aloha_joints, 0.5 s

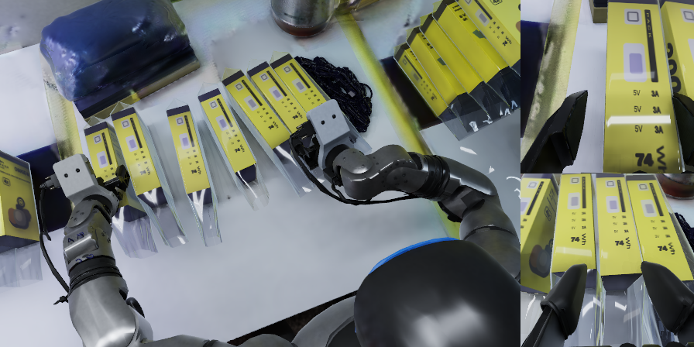R joints -50 -40 37 -25 95 39 -71, 334 -59 124, 81 15 -57, 17 -98 -2, 48. L joints -62 72 -64 40 -96 23 -11, 395 309 84, 75 -8 -66, 2 -99 15, 60. Camera 90 117 762, 29 -11 -95, -35 -94 0
[-1.074, 1.252, -1.123, 0.697, -1.668, 0.406, -0.185, 0.73, -0.880, -0.695, 0.644, -0.428, 1.655, 0.685, -1.237, 0.58]

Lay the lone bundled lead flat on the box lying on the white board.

[-1.107, 1.218, -1.119, 0.749, -1.652, 0.421, -0.195, 0.40, -0.372, -1.057, 0.388, -0.709, 1.658, 0.684, -1.016, 0.49]
